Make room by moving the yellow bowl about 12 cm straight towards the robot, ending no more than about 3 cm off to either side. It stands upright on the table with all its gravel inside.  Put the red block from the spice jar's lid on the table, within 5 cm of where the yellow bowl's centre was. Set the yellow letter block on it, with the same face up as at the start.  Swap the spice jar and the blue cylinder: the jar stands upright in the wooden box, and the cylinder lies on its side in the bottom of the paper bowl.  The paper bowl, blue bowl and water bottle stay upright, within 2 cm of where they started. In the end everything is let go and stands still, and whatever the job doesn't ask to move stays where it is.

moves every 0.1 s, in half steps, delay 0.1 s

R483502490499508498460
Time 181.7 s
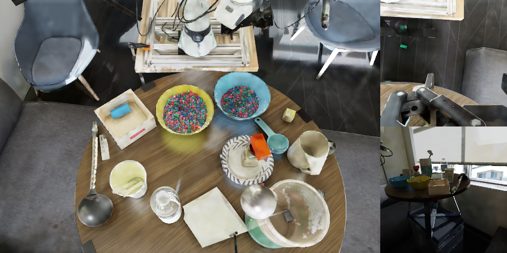C563 R544648406521593528597478500089e503568503

R464504479495514496460
R426506457491530494460
R396510441486542490460
R372510431483550490469
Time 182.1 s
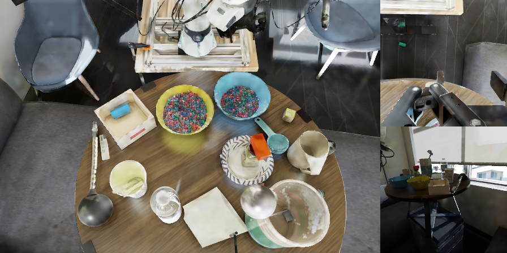C563 R539648402526593525597476492061e503568503

R360510429480554489479
R356510430478556493488
R356510430477556494500
R358510428478556496500
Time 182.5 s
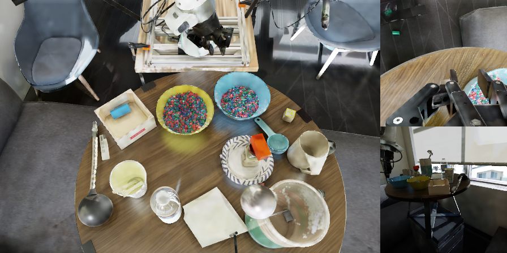C563 R518650389536593508589468468034e504569503

R360510429478556496500
R364512427479556498500
R366514423479558498500
R383512430483552497500
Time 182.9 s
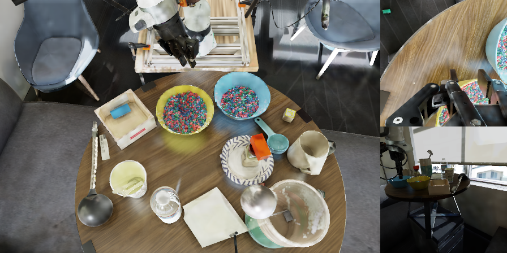C563 R496651378536592485577462449034e505568502

R399512439485544496500
R426508454491534497500
R445504463493526497500
R465500474494518499500
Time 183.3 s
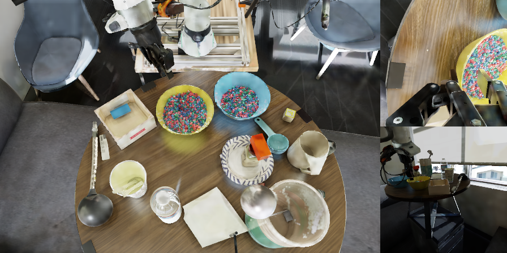C563 R481654370532590471565457437034e505567498

R475496478496514498500
R484494484496510498500
R488492489498508497500
R490494492499506498500
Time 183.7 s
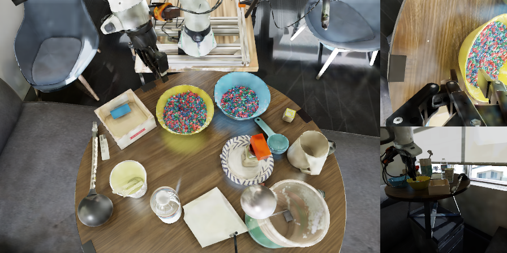C563 R478654367530590468562456435034e504566496

R493494493
R493494493
R493494493
R494494495
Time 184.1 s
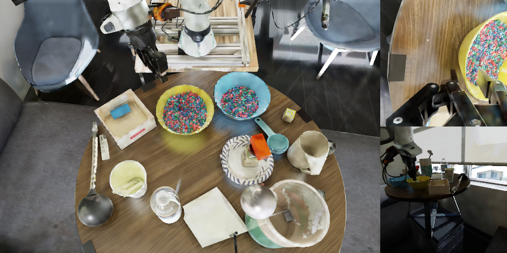C563 R478654367530590468561456434034e504566496

R494496495
R498498497
hold
hold
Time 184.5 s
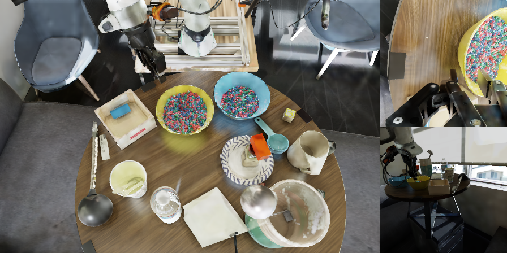C563 R477653367529590467560456433034e504566496

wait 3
R510514493
R517530486
R524552476
R529570472
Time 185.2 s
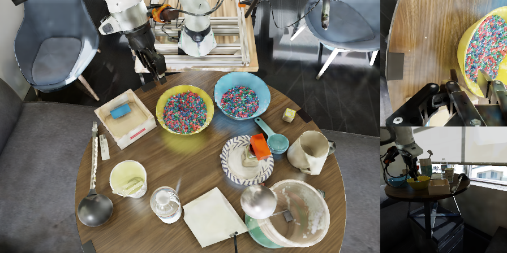C563 R477654366530590467559455433034e504566495

R528570478
R523560484
R518542490
R514528495497494502500
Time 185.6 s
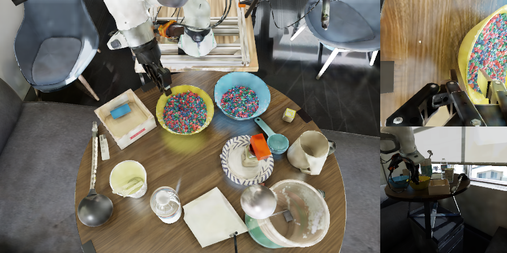C563 R481663362530590468558456431034e503565488

R510516500496494501500
R508510504496494501500
R506506505497494502500
R506506505497494502500
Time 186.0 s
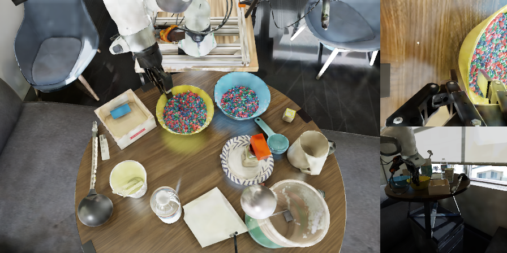C563 R482666360530590468558456431034e502564486

R506506505497494502500
R506504505
R506502505
R503500505
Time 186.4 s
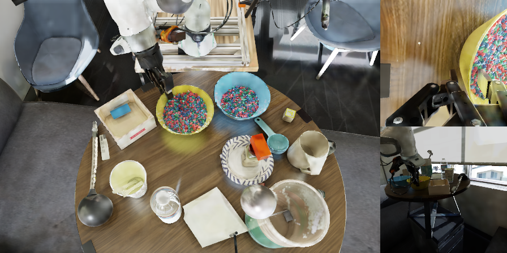C563 R482667361530590468560456433034e502564486

R502496503
R501494502
R501494502
R501496502
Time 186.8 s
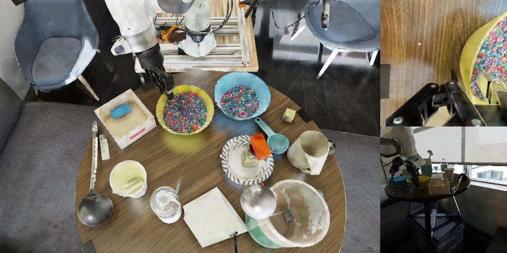C563 R482667361530590468560456434034e502565486

hold
hold
hold
hold
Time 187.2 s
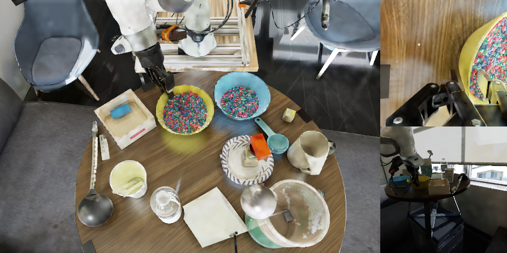C563 R482666361530590467560456434034e502565487

hold
R498500501500500500466
R500500500500500500466
R500500500500500500470
R500500500500500500479
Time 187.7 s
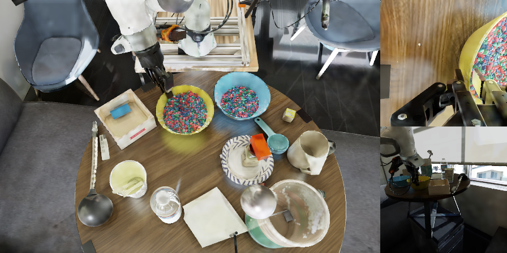C563 R482666361530590467560455434021e502565487

R500500500500500500489
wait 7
R498490508
R499480516
R499478537
R498476557
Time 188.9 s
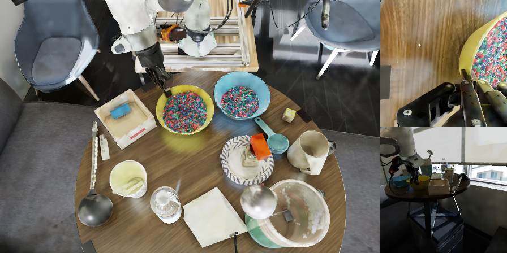C563 R482666362530589467560455434004e502565488

R498476574
R499476586
R498476589
R500476590
